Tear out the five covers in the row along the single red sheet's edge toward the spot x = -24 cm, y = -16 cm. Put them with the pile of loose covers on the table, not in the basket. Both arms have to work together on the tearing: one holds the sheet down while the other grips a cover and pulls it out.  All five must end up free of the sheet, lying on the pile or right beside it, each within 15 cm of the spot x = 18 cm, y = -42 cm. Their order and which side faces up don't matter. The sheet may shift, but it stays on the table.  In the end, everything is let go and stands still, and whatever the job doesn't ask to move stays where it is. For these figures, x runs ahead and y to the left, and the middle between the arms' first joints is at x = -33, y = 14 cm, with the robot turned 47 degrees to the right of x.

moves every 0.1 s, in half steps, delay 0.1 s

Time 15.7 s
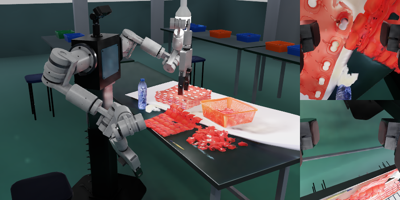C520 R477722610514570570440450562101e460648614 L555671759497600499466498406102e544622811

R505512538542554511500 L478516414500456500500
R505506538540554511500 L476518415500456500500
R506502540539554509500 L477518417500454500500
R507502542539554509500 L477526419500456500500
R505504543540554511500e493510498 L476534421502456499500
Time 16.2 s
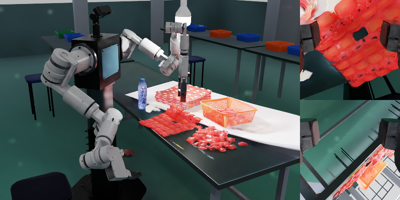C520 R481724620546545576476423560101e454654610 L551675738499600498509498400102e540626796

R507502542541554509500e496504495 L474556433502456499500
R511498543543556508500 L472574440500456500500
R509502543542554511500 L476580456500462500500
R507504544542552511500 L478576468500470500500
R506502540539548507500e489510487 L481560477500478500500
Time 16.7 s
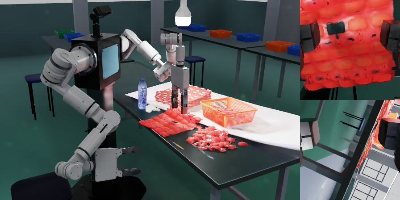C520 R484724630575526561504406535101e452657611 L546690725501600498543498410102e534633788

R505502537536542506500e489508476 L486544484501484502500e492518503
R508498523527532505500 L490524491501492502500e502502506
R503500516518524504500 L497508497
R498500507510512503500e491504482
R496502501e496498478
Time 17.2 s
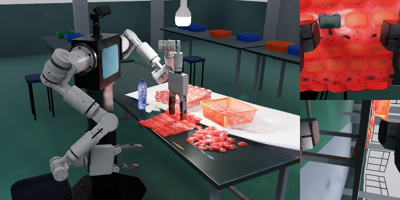C520 R485724640590516541514401507101e450660610 L544697722501600498551498414102e532638788

R500500494 L497502499
L497502499
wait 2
R497506497503502501500e495502491
R493524498503504508500e492500471
R486540503505506513500e488494449
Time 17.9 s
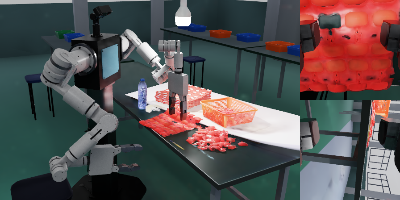C520 R484726638590518540516402507101e449660606 L544698722501600498551498414102e532638788

R486542514509508514500e482490426
R491534533510504511500e473484412
R502508554513500506500e468478403
R518476574514494497500e463474403
R532442584510490486500e458472407
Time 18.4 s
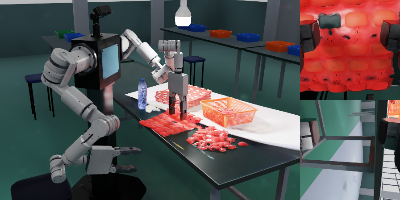C520 R481733649588523542526403499101e443656587 L544698722501600498551498414102e532638788

R542416583505488477500e455472414
R545402573501486472500e457472426
R544404557498486471500e461474439
R535422539495490474500e469480456
R521452518496496482500e481490475
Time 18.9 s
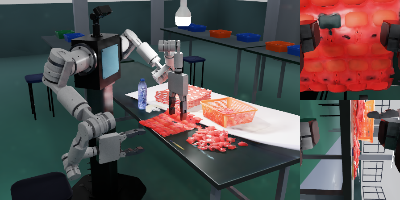C520 R491711671584503555503400500101e433649568 L544698722501600498551498414102e532638788

R508482504498500494500e492496490
R502496499
hold
hold
hold
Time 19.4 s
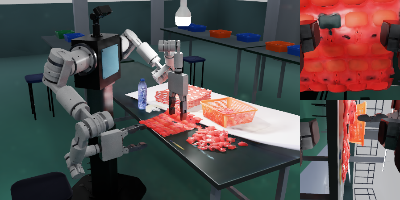C520 R492708672584501555500400501101e431648566 L544698722501600498551498414102e532638789

hold
L505516507500498500500
L509530514500496500500
L510536518500494500500
L510536516
L506530511
L502524506502498499500
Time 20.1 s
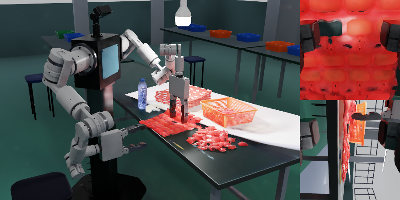C520 R492708672584501555500400501101e431648566 L546705725501600498554498416102e532642792

L501520502
L499518503
L499510503
L501504502
hold
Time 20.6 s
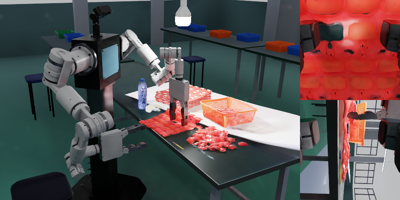C520 R492708672584501555500400501101e431648566 L546709726501600499555498416102e531644794

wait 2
L500502500
L499504498
L500506500
L500506500
L500504500
L500504500
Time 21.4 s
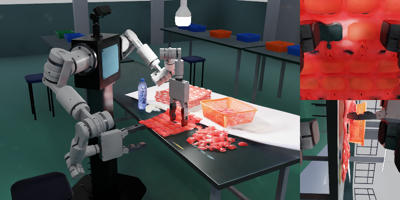C520 R492708672584501555500400501101e431648566 L546710725502600499555498416102e531645794

L501506502e490512495
L501506502e490514495
L500500500
L500500500
L499500498
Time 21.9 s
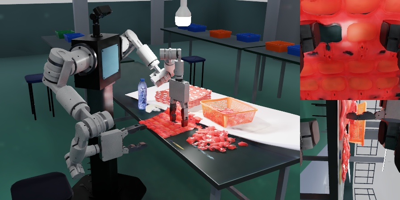C520 R492708672584501555500400501101e431648566 L546710725502600498554498416102e530646793

L498498501
L498496501
L500496500
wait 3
L489500493500502500500
L480500486500506500500
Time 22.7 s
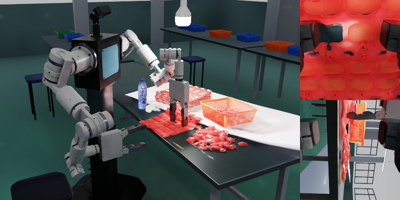C520 R492708672584501555500400501101e431648566 L546710726502600499555498416102e529646792

L471500478500508500500
L465500474500510500500
L469500477498510501500
L475500483498506501500
L486496490
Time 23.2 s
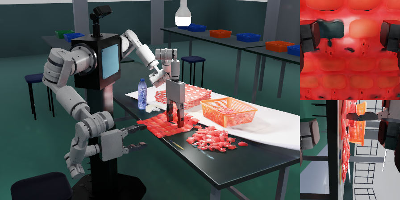C520 R492708672584501555500400501101e431648566 L539710721502600498549498413102e528646789

L491492493
L491482493
L489474493503498501500
L480470486505496502500
L471468478505494502500
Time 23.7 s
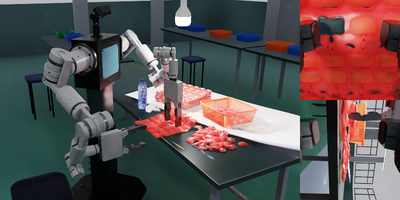C520 R492708672584501555500400501101e431648566 L536706719501600500549500413102e527645785

L472470480503494503500
L475476483503494501500
L486486490
L496496495e507492502
Le509494507
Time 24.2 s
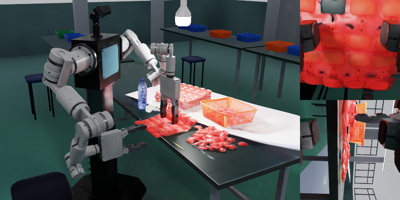C520 R492708672584501555500400501101e431648566 L530701715499600502553502415102e525641777

hold
hold
hold
R511506502 L498516501
R525510504 L498534501
R533514503 L498534501499500503500
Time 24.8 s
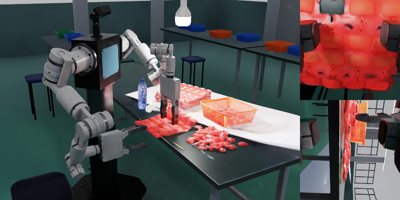C520 R494710672584501555501400501101e432648566 L530703715499600502553502415102e526641778

R537514504 L499528503
R531512504e497506503 L499520503
R525510504e491508499 L499512503
R515504499 L500510500
R504500501 L500510500
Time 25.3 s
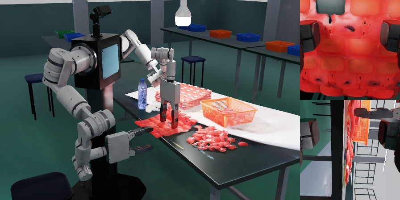C520 R501712673584501555500400501101e433648567 L530708715498600501553502415102e525644781

L500504500
hold
hold
hold
hold
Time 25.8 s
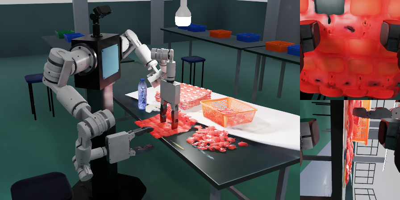C520 R501712673584501555500400501101e433648567 L530709715498600501553502415102e525644781

L500502500
L500504500
L500506500
L500500500
L500500500
L500500500
L498498501
L498496501
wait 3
R508500506502500499460 L500502500
R517498511502500499460
R526498518500500500493
R531498523500500500480
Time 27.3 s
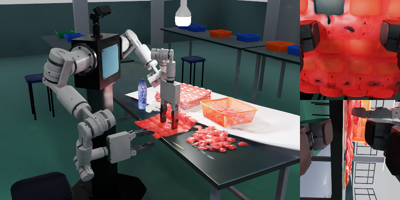C520 R503712674584501555501400500042e434649568 L530709715498600501553502415102e525644781

R533498522499500498518e499506503
R531498521e494508500
R526496512
R519500510
R512500509500500500477
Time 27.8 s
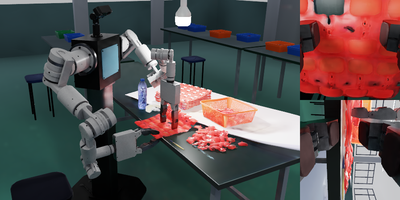C520 R511712679584500555500400501044e435650569 L530709715498600501553502415102e525644781

R508498506500500500475e487506494
R505500502500500500494e481506490
hold
R499500498500500500506
hold
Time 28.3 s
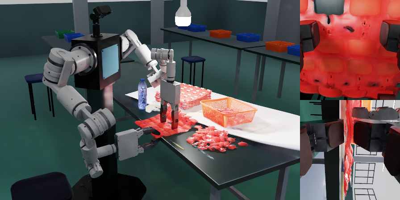C520 R513711680584500555500400500015e433650568 L530709715498600501553502415102e525644781

R499496498500500500505e479504488
R497492499e473504484
R495488493500502500505
R494488494
R487488492500500500505
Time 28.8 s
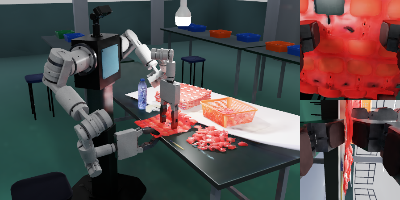C520 R512710680584501554500400500015e429650565 L530709715498600501553502415102e525644781

R483486487e468494475
R477484483e460494470
R475480477
R474478480
R475478483
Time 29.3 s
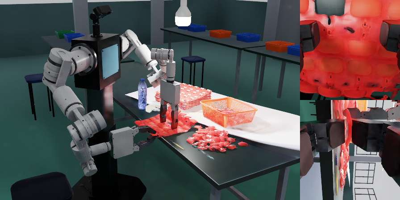C520 R506706676584500554500400500016e423648560 L530709715498600501553502415102e525644781

R483480487e461490474
R490482491e455494476
R499488492
R499496496
hold
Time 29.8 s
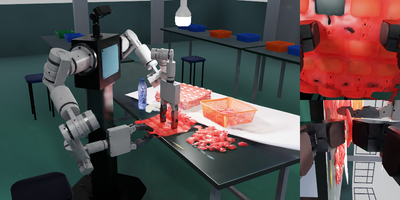C520 R503702674584500554500400500015e417645555 L530709715498600501553502415102e525644781

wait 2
R507498495508502504500
R512496487516504509500
R517494481524506515500
R523492475531508516500e468508492
R529490468536510519500e461510491
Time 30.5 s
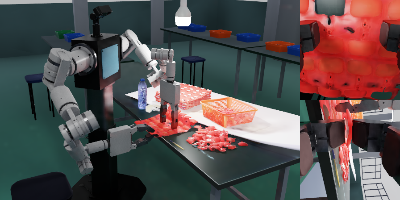C520 R505701671586500552508401486015e416646555 L530709715498600501553502415102e525644781

R533490463540512522500
R545488460542514521500
R555488459542514521500
R574488452539514520500e483498493
R590486449536514519500e480500492
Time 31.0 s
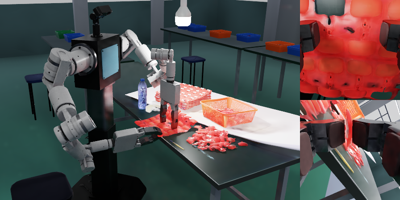C520 R517699661591500541524417449015e412647554 L530709715498600501553502415102e525644781

R600486441533516516500
R602488447530514513500
R603488450526514512500e513504506
R605488456523514511500e513508508
R607490462521514512500
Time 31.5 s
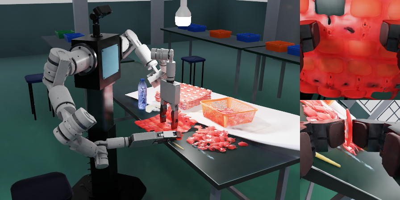C520 R547695646596504527524441423015e415646555 L530709715498600501553502415102e525644781

R611494471517514511500
R612498494510512511500
R615500506504510511500
R610502516501510510500
R609502519500510511500
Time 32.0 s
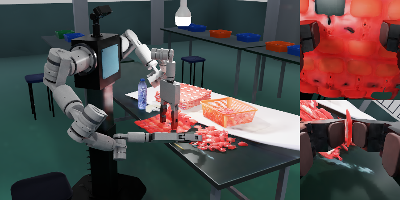C520 R576698643598514516521450416015e429647562 L530709715498600501553502415102e525644781

R592506525500506506500
R578504521499504504500
R559510515e546492534
R543506514
R522504509
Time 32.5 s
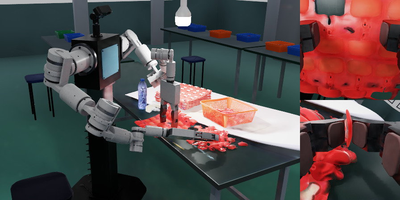C520 R594699646598518512520451415015e442647572 L530709715498600501553502415102e525644781

R507500502
hold
hold
hold
R500500500500498500522
R500502500500500500522
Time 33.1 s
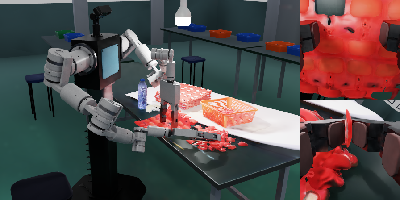C520 R595700647598518513520451415022e444647574 L530709715498600501553502415102e525644781

R500502500500500500507
hold
R480494505
R463488509
R448488510501498497500
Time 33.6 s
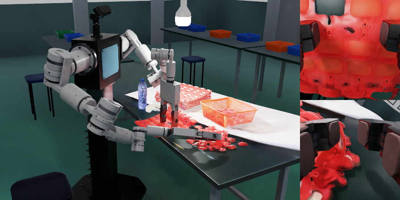C520 R592698649597518514521450416035e442646572 L530709715498600501553502415102e525644781

R444490505
R429494491501496496500
R417494481502492493500
R395498467500490489500
R379498464497488486500
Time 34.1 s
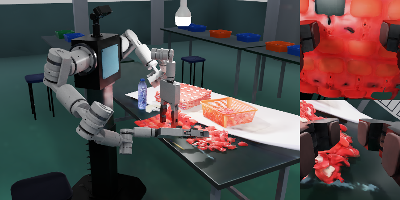C520 R575695647598512518522450416037e431647564 L530709715498600501553502415102e525644781

R370506476489488487500
R368510487480486486500
R368514511471484483500
R369520521462484484500
R370522529460484484500
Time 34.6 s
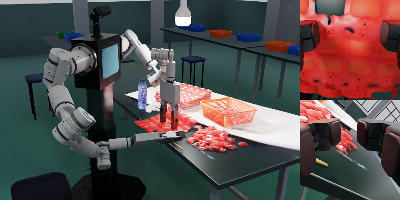C520 R541695646595501530523433430036e410646552 L530709715498600501553502415102e525644781

R373520530458484483500e423502485
R376522538455484482500e422506490
R380526538455486480500
R410530551457486479500
R435536561457486479500
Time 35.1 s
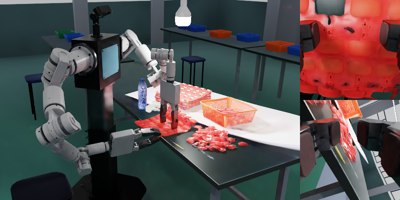C520 R508700658589499545514406470035e395647551 L530709715498600501553502415102e525644781

R448538580461488480540
R452540598469488484540
R458534596479488488540
R464528583487490492525
R473522563490494495508
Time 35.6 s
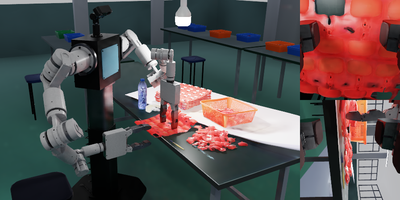C520 R496710679584500554502400498101e396656557 L530709715498600501553502415102e525644781

R480516545493496498500
R491508522e515510512
R496504508e515504505
hold
hold
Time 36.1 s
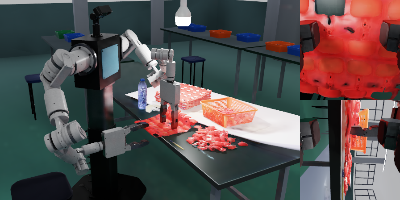C520 R494711685583501555501400501101e398661561 L530709715498600501553502415102e525644781

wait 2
R503504509502504499460 L500502500
R507506519501510497460 L500504500
R517506524500506500489
R528502524501500502481e535512520
R533498520502500499510e544506516
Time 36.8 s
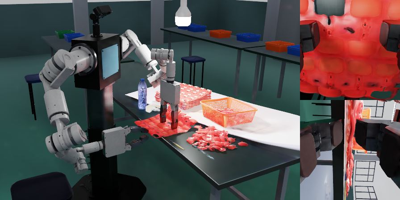C520 R497713689585501552501400500044e399665565 L530709715498600501553502415102e525644781

R531496523
R523500517
R517500513
R512500509500500500475e524498506
R508500506500500500476e525496504
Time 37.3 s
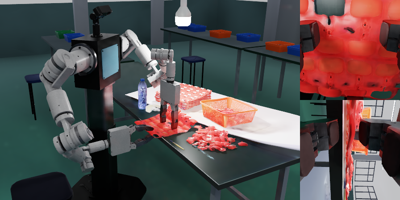C520 R502712693585500552500400500031e405666568 L530709715498600501553502415102e525644781

R506500504
hold
R500500500
R498498501
R497496499
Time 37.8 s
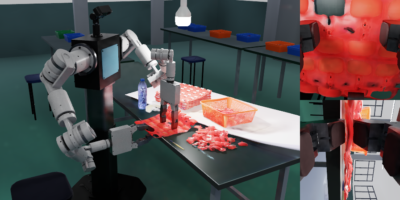C520 R504712694586500552500400500017e408666569 L530709715498600501553502415102e525644781

R497494499
R497490497
R492488494e506490492
R486486490e502488489
R481486490
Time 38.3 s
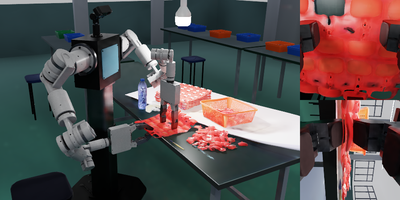C520 R502709693585500552500400499017e408665568 L530709715498600501553502415102e525644781

R476484485
R472482480
R472480482
R475478483
R483480487
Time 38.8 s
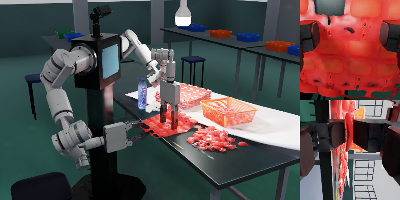C520 R495704689586500552500400499017e404661563 L530709715498600501553502415102e525644781

R488484491
R494490496
hold
hold
hold
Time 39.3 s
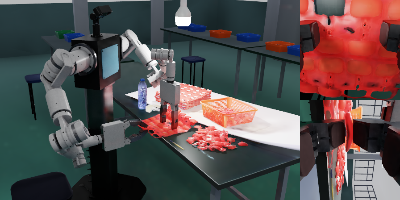C520 R494702688586500552500400499017e403659561 L530709715498600501553502415102e525644781

hold
R511498488506502504500
R519496476513502508500
R528494460524504513500
R536492447531508516500
R546490437536510519500
R551490433539508520500
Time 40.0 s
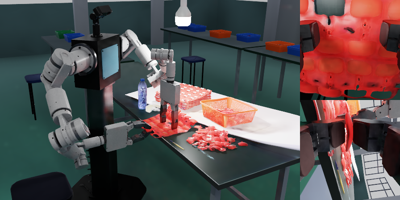C520 R502700677588499547513404475017e404655557 L530709715498600501553502415102e525644781

R561488434539510520500
R570488435539512520500e493478481
R583486441539512520500e495484487
R594486443536512519500
R602486453533512516500
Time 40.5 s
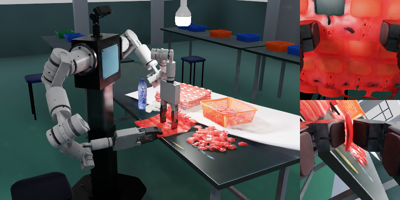C520 R521699661592502538526424441017e406650554 L530709715498600501553502415102e525644781

R606486462531512515500
R607486473528512513500
R608488476528512513500e538506516
R609492485522512513500e546508522
R609496491515512512500
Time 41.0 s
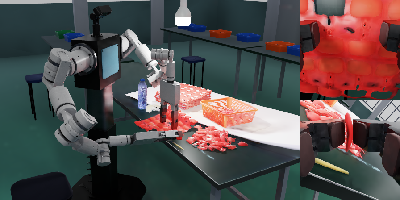C520 R549698652596507528527445421017e416649557 L530709715498600501553502415102e525644781

R611498507508510510500
R609502514504510511500
R607502521501510510500
R604502523499508509500e593484554
R587506524498506507500e581480548
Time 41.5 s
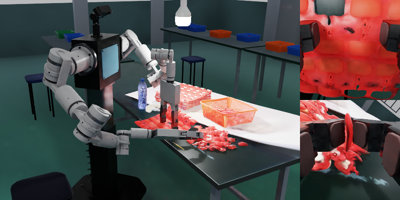C520 R575699653597515519524450417017e432650566 L530709715498600501553502415102e525644781

R576504522
R557508516
R542508511
R522504507
R505500502
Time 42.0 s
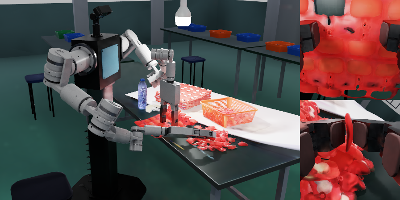C520 R592700657597517517523450417017e444648575 L530709715498600501553502415102e525644781

hold
hold
hold
hold
R500500500501500502520
R500502500501500502520
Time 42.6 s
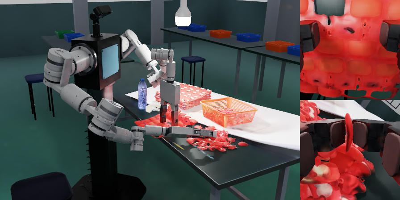C520 R592700657597517517523450416027e445648576 L530709715498600501553502415102e525644781

R499502503500500500508
hold
R480496505
R465488508
R451488511
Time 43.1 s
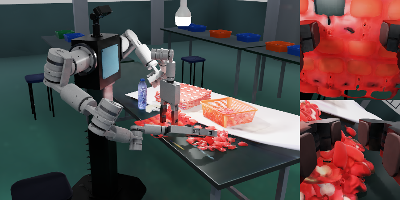C520 R588699659597517518524450417037e443648574 L530709715498600501553502415102e525644781

R446488504
R432492493501496496500
R419494482502492493500
R399500466501492491500
R385496462500490489500
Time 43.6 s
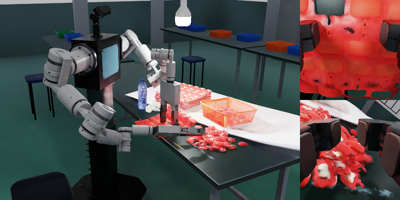C520 R568695657597511522525450417035e431649565 L530709715498600501553502415102e525644781

R374504468492488488500
R372506475482488485500
R369514489471488485500
R370518498464488481500
R370518504459486481500e415498475
